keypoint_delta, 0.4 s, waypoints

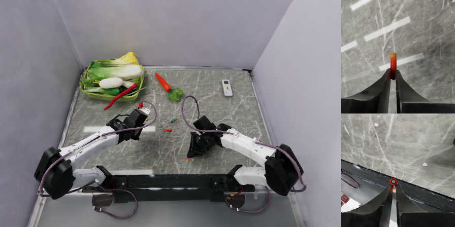R 113 884 312, -44 89 5, 89 45 -7, 9. L -159 854 413, 4 82 57, 92 20 -35, 9. Camera 953, 2 85 52, 100 -2 0

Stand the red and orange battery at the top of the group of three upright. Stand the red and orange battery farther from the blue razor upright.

R505498518467468530445464546 L480477528459534422477538418
